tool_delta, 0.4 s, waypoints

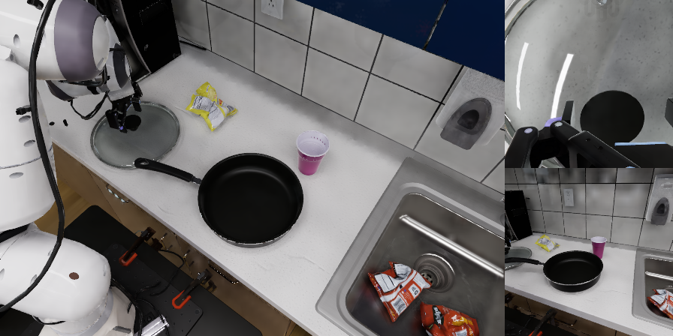R -371 834 760, 0 100 0, 30 0 95, 87. Camera 887, 0 82 57, 100 0 0

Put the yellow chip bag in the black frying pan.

R489503462500499501500
